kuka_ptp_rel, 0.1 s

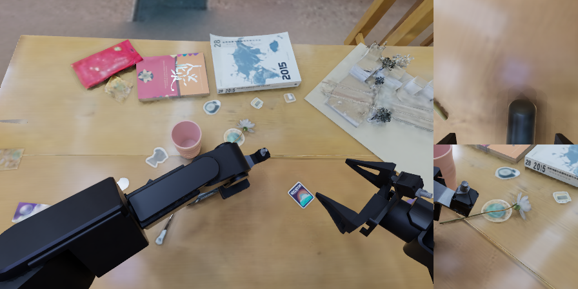R joints 2 28 8 -118 -36 19 46, 378 -150 198, 69 59 -42, 65 -76 -1, 98. L joints 50 -21 -78 81 51 -7 -79, 419 58 45, 3 -1 -100, -91 -40 -2, 53. Camera 303 104 617, 35 -4 -94, -4 -100 3

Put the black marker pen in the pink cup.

R: GRIP(100.0)
L: PTP_REL {A1 0.91, A2 0.13, A3 -2.68, A4 -0.73, A5 1.09, A6 0.31, A7 1.28}
L: GRIP(54.1)
